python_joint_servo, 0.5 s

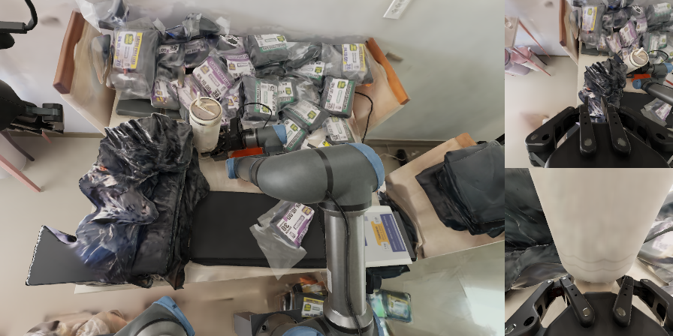R joints -81 -144 -94 -3 156 -60, 664 -3 45, 5 93 -36, 100 -5 0, 78. L joints -56 -67 -97 -87 75 29, 430 267 459, 40 -4 -92, 2 -100 5, 28. Camera 139 6 859, 45 -21 -87, -10 -98 18
right.servo_j([-1.414, -2.508, -1.649, -0.051, 2.728, -1.041])
right.gripper.move(0.078)
left.servo_j([-0.976, -1.162, -1.698, -1.526, 1.311, 0.505])
left.gripper.move(0.028)

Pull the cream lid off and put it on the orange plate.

right.gripper.move(0.038)
left.servo_j([-1.381, -1.705, -1.217, -1.650, 1.465, 0.082])
